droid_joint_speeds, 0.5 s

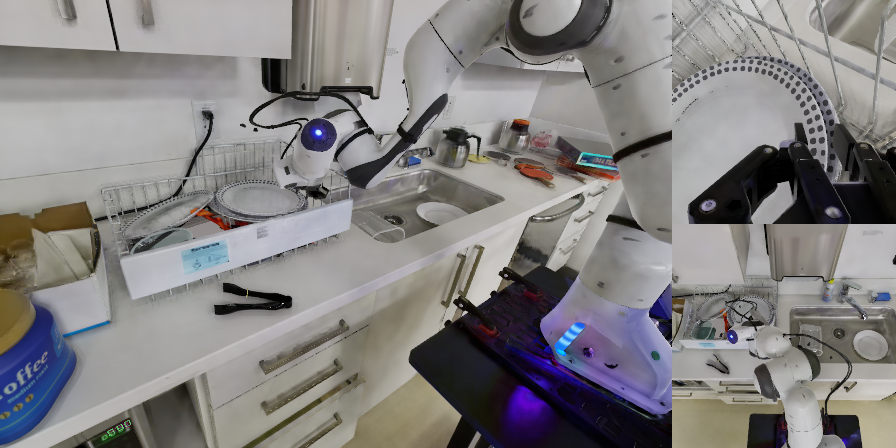R joints 14 37 11 -103 -85 141 -33, 700 220 261, 64 -33 -69, -71 -61 -36, 29. Camera -38 701 669, 66 -56 -50, -60 -79 9

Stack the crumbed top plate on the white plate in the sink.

[0.02, -0.01, -0.02, 0.00, 0.01, 0.02, 0.00, 0.66]
